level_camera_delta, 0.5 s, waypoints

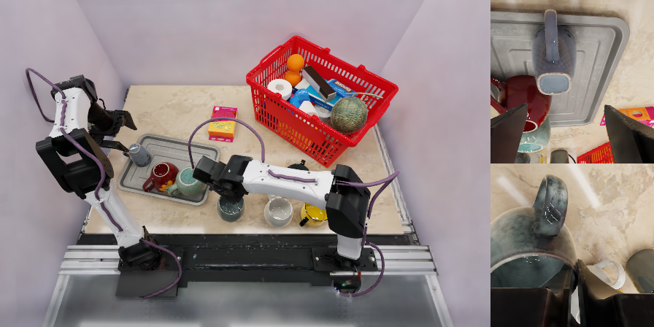R -22 745 296, -8 94 34, 57 -23 79, 7. L -411 720 493, 4 100 9, 12 -9 99, 83. Camera 855, 0 88 48, 100 0 0

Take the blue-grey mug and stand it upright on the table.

R522508499502499486494 L500511493490499502499
